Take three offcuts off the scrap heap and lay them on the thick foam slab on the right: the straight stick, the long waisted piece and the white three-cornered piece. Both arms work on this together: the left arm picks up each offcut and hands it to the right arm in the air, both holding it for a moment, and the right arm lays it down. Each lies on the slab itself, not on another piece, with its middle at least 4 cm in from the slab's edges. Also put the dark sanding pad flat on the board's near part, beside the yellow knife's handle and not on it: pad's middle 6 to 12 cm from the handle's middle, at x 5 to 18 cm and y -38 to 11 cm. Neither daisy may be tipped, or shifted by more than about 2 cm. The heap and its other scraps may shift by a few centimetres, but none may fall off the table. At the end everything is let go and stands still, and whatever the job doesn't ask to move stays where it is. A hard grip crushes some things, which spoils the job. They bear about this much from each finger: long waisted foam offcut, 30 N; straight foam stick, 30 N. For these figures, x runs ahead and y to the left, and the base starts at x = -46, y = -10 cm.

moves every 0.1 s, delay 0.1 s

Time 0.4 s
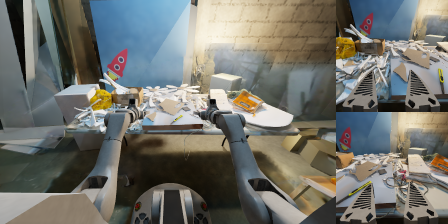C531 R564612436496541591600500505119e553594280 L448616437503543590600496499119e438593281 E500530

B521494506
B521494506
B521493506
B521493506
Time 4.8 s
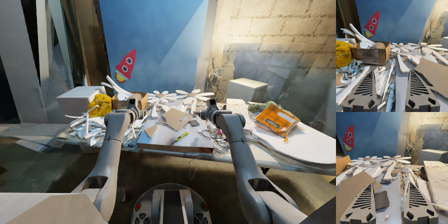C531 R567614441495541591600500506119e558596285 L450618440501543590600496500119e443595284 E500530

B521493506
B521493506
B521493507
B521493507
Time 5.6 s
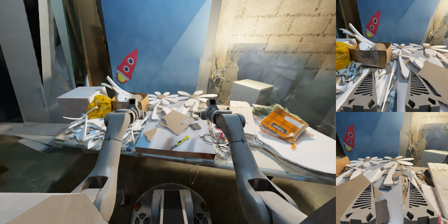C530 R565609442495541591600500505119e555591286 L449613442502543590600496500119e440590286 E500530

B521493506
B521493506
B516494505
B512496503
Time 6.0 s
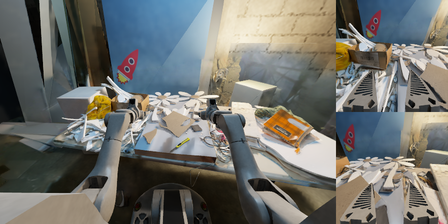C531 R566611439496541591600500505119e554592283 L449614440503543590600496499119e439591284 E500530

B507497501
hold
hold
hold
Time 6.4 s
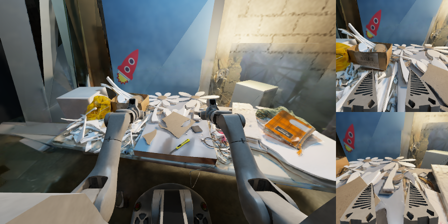C530 R566609444496541591600500504119e554591288 L449613446503543590600496499119e440590290 E500530

hold
R494506487494495500460 L506503487498492498460
R487512474488491499460 L513507474495483497460
R488511473487491498476 L524511465494479495460
R490510477489492499500 L527512463494478494460
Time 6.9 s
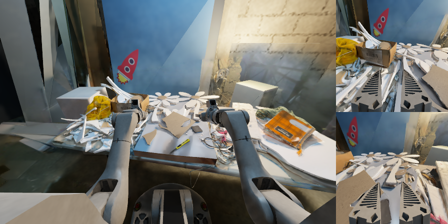C530 R562613438490551585599500512074e558590289 L450614439489546588599495515071e450591288 E500530

R492509480491493499500 L525511468494481494467e548495491
R492510481491493499500 L522507474496485494491e527495496
R493509484493494499500 L512506482497489497500
R495507488495496499500 L509505487498492498500
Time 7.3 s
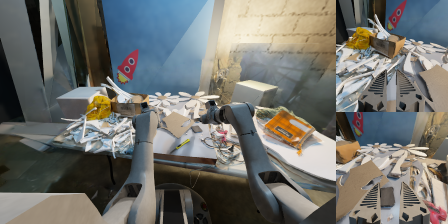C530 R559618430482562576598501522074e564589292 L457617427470554579591491541032e468590285 E500530

R494507489496496500500 L507502494499496498500
R494507489496496500500 L502500498
R496507490496497500500 Le487502504
R497507492496498499500e533493505 Le485503504
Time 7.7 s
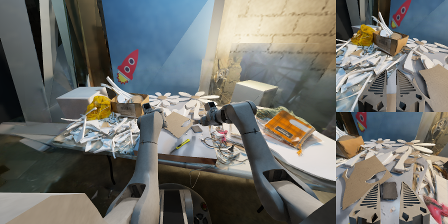C530 R556621426478566572596503527074e568589293 L460619424468556576589490545032e470590285 E500530

R503507494496499498500e527493505 L495498501
R508507495497500498500 L498498501
R505504497
R500503498
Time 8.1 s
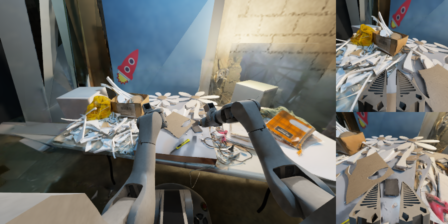C530 R555623424477569569596504529074e576587294 L460618424467556576589490545032e467590285 E500530

R500502498
R500502499
R501502499
hold
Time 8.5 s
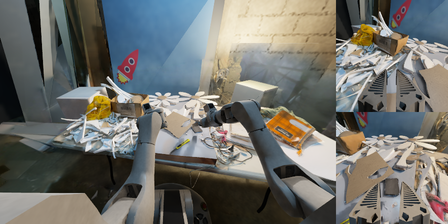C530 R555623423477569568596504529074e576587294 L460619424467556576588490546032e466591285 E500530

hold
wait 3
R499511504500501499500 L489505487500503500500
R499522508500502499500 L477510474500507499500
R499523508500503500500 L467519462499509499500
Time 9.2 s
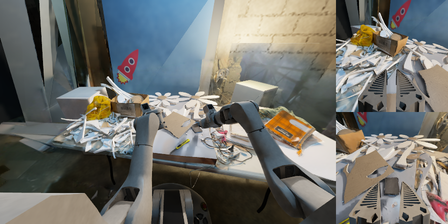C530 R555626424478570568596503528074e576587294 L458618422470555578590488543032e463593282 E500530

R500521506 L463522457499509500500
R499516503e504502496 L464522458499509500500e449514450
R500510502 L467521460499509500500e449508452
R503504501 L472516470499507502500
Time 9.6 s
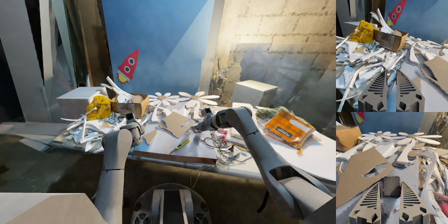C530 R554633426479570568596503526074e575588293 L445624408482555582594485530032e448599265 E500530

L483512478499505501500
R500501500501500500476 L493508488
R500501500501500500476 L497505494
R500501500500500500489 L500503498
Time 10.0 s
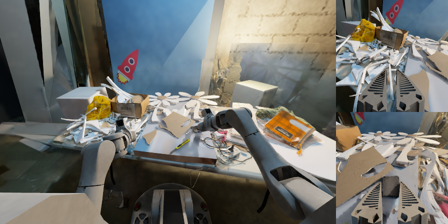C530 R555634426479570569596503526060e576588292 L439627401486555583596486525032e438600256 E500530

R500501500500500500491 L500502498
R500501500500500500491 L500502498
R500501500500500500491 L500502498
L500502498
hold
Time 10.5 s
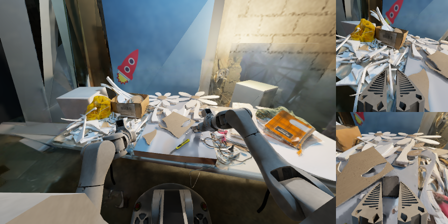C530 R555634426479569569596503526059e576588292 L439628401487555583596486525032e438600255 E500530

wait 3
R502496495 L499509505
R503491490 L498518509
R504487487 L496521511
R502486486 L495519511
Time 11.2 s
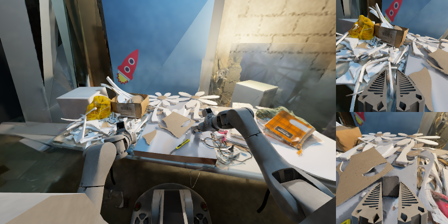C530 R555632424479569569596503526059e576589291 L439633402487556582596486524032e437599255 E500530

R501485485 L496515509
R499485484e507501496 L497511506
R498486483e514499495 L498506504
R502487484 L498503503
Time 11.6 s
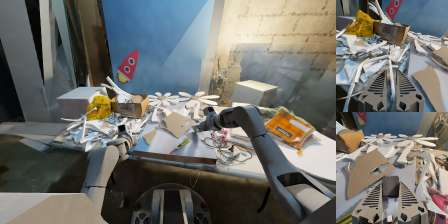C530 R554626418478569569596503527059e578589289 L438639405487556582596486525032e436599256 E500530

R502487484500499499490 L499501502501499501475
R501487483e522496495 L499499502501499501475
R502489478500498499490 L498499502500499501491
R500491473501497499490 L498500501
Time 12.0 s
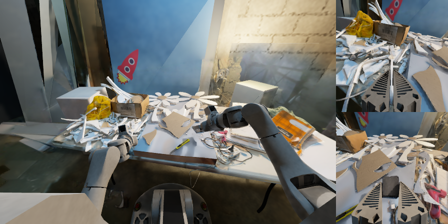C530 R553621411477570568596504528059e585589287 L438639405487555582596486525008e436599256 E500530

R495494466500496499490
R493498461499496499490
R494500455500495499490
R492504448500494499490e525502458
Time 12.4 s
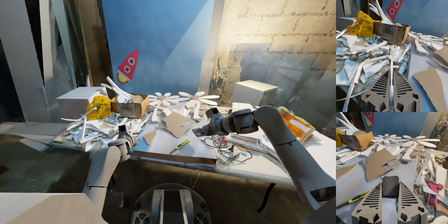C530 R550618398474569567594503533059e592589278 L437640406486555582596486525008e436599256 E500530

R491508448499495500490e527498457
R495508455500496500490
R497508467
R496508476
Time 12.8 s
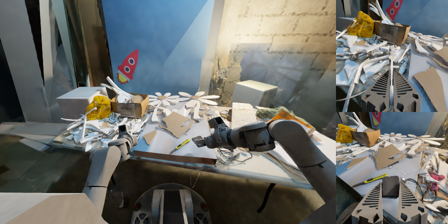C530 R547621380470569565592503539059e600589264 L437639406486555582596487526008e436599256 E500530

R498503489e515491490
R499499497e515490498
R502499500
hold
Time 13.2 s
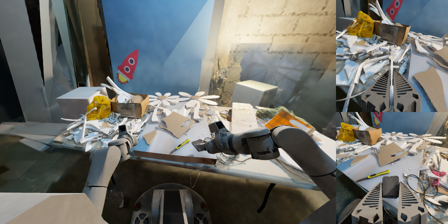C530 R547622375469569565592503540059e604587259 L437639406486555582596487526008e436599257 E500530

hold
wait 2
R498509504 L502488500500500499500
R496520508 L503475501501501498500
R498523508e511492499 L508459505502501494500
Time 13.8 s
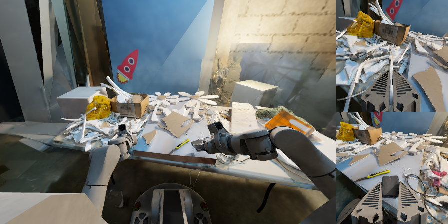C530 R546624376469569565592503540059e605587258 L438637405486555582596486526008e437599258 E500530

R499520507e512491500 L512452506502501491500
R503512507 L519453509502502489500
R502505505 L522460511503502487500
R501500504501499499518 L524472512503502486500
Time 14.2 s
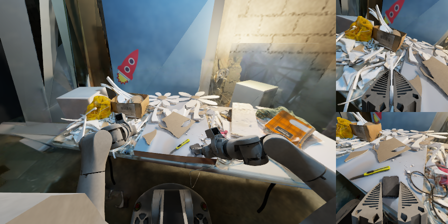C530 R545632378469570565592504540059e608585257 L442621408494555583594474524008e442599264 E500530

R501499503500499499518 L524482512503502485500e503498510
R501499502500500500513 L525487512503503485500e497499506
Re505496502 L517490512503501486500
R498488503500501501500e504496507 L519489512503501486500
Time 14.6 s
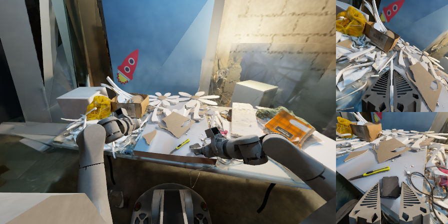C530 R545632378469570565591503540074e608585258 L452615412508552585587455520008e445599268 E500530

R497475506500501502500 L523488512503502485500
R488466519500502507500 L522488512503502485500e494499503
R479465528500503511500 L522488512503501484500e489499502
R472465539500505515500 L515491511502500486500
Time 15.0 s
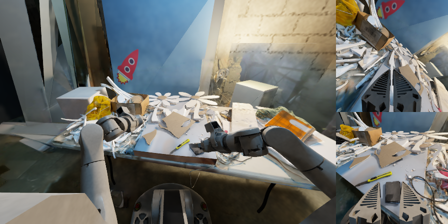C530 R541624382465568564592511538074e606585264 L463610417521546586576436515008e447598270 E500530

R466466544500506518500e478506534 L517491511502501486500
R468468545500507521460e478505527 L521489512503502485500e495499502
R474470544500508523460 L522488512503502484500e491499501
R477476538499508525477 L517491511503501486500
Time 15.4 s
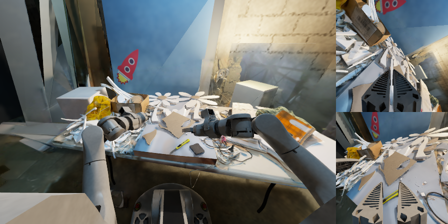C530 R530613397455559567589534530043e598588275 L471607421532538587561422512008e446598271 E500530

R482479536498508527500 L517491511503501486500
R485482534498508527500 L519489511502501485500
R486483534498508527500 L519489512502501485500
R486482533498509528500 L520488512503501485500e494499503
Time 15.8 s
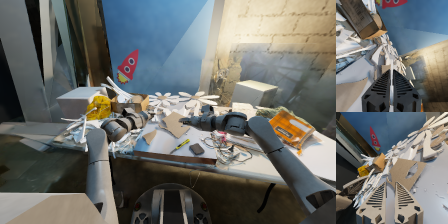C530 R522607411444542571573565520031e588591277 L480604425540529587545411508008e446598272 E500530

R487482534498509528500 L519489512503501484500e491499503
R486483534498509527500 L514493511502501485500
R487482534498509527500 L516492511502501486500
R487480534499509528500 L518488512502501485500
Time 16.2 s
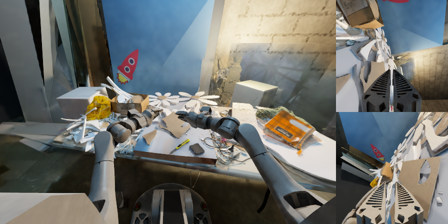C530 R517602424440522577546588510031e576594279 L489600429548516586526403504008e445597274 E500530

R487481534499509528500 L519488512502501485500e498497508
R488483532498508525500e460496513 L517489511502501486500e494497507
R490484530498507523500e462493515 L512493511502500487500
R491486522499505517500 L508494508502500491500
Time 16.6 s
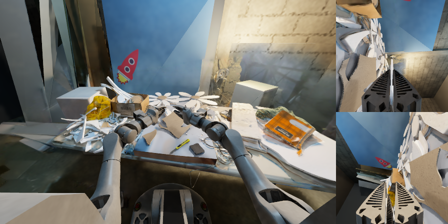C530 R512596436445503584512599504031e562594283 L498596433552504586506400501008e446596278 E500530

R494490515500504512500 L506495506501500493500
R499492509500502506500 L502495504501500496500
R501495505 L499497502e494500500
R503496503 L497497501e494500499
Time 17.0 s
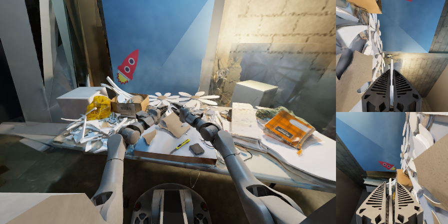C530 R509594440449496586499600503031e556592285 L501594435553499585498400499008e446595280 E500530

R502498502 L494500501
R502498502 L496500501
R501498501 L497500501
L497500501
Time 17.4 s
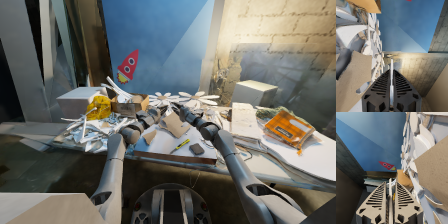C530 R510593441449496586498600503031e556592286 L501594435553498585498400499008e445595280 E500530

L498500500
hold
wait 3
R491499505502500500500
R482498510503501500500
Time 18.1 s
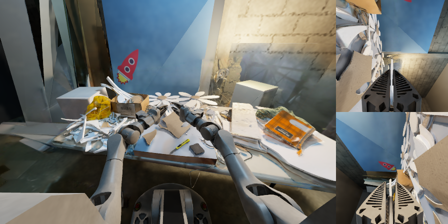C530 R509593441449496586498600504031e555592286 L500594435552498585498400499008e445595280 E500530

R478498510
R480497509502500501500
R485498506
R490499503
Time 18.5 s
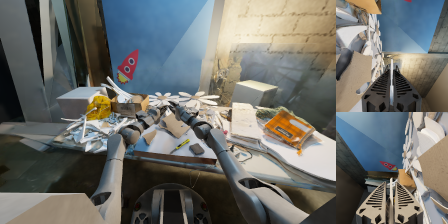C530 R503593445450493586497600506031e552590289 L500594435552498585498400499008e445595280 E500530

R495499501501500499477
R496500500501500499477
R497501499500500500492
R497500499
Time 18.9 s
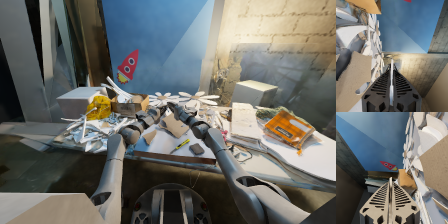C530 R501592446450493586498600507008e551589290 L500594435552498585498400499008e445595280 E500530

R498501499
R498501499
R498501499
R498500499
R498500499
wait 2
L500500500500500500526
L500500500500500500525
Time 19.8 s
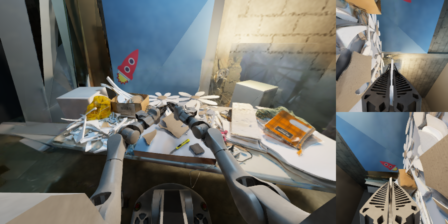C530 R501592446450493586498600507008e551589290 L500594435552498585498400499013e445595280 E500530

L500500500500500500515
hold
hold
hold
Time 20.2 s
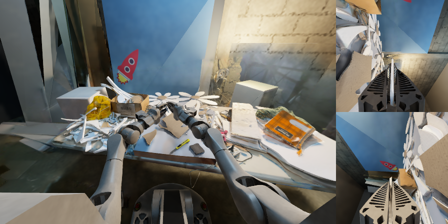C530 R501592446450493586498600507008e551589290 L500594435552498585498400499032e445595279 E500530

hold
L487500492500500501500
L473501485500500502500
R517501498500500499500 L463505483500501509500
R532501495 L460509486499503515500
R548507494498502493500 L454511491500504521500
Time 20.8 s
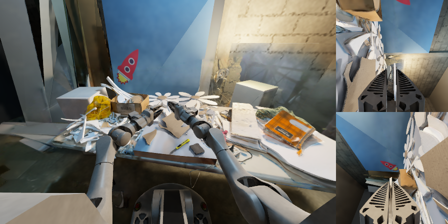C530 R504591445450492586498600508008e553590289 L488596430552503585506400500032e439596276 E500530

R554512494496503487500 L451514496500505526500
R561513496496504481500 L448514499500505529500
R564515497495505477500 L447514500500505530500
R567516498494506475500 L447516500500506530500
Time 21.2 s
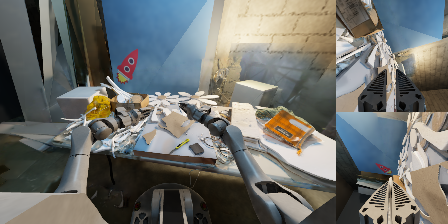C530 R526594444454506588518598502008e563592287 L468602428553522582540409499032e422590279 E500530

R567515498494506475500e525497502 L448516499500506529500
R567514499495506475500e523495504 L446515499500505529500
R565513499495505475500 L446515499500505529500
R567511500495506474500 L446515500500505529500
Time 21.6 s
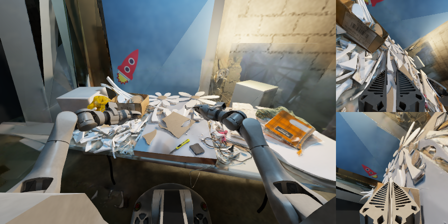C530 R553601443467528590551586492008e574591287 L447610428546543578574432494032e406578282 E500530

R570509501495506474500 L445515500500505529500e467460504
R567508500495506475500 L443514499500504528500e470460502
R567509500495506475500 L436512501500503528500
R567509500495506474500 L440513502500503525500
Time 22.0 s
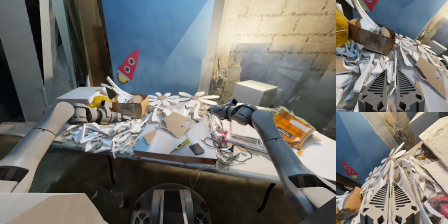C530 R580606442488543589576562481008e584587289 L426618427531560574594467488032e394564283 E500530

R569509500495506475500e513490508 L444511502501503522500
R569509500495506475500e511491507 L457508502501502516500
R566510500495506476500 L471504502501502510500
R567510500495506478500 L486500502501501505500
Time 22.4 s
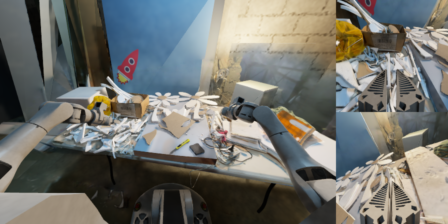C530 R606611442512550586591529471008e590584291 L407624427517566573598493484032e389556284 E500530

R570508500496506480500 L494498502
R565506501497505483500 L499498502
R560505501498504485500 L499498502
R544502501499503489500 L499498501
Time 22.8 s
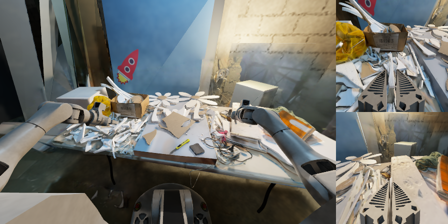C530 R631616441531550581593501464008e595580293 L404624427515566573599496484032e388554284 E500530

R530500501499502493500 L500498501
R515498502500501497500
R507496502
R502496502
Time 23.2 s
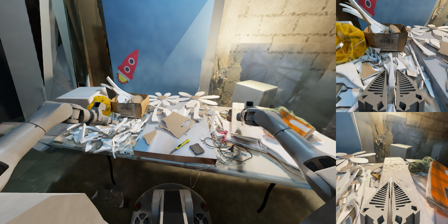C530 R641617441537548579592493462008e597578294 L404624427515566574599496484032e388554284 E500530

R501497501
R501497501
R501498501
hold
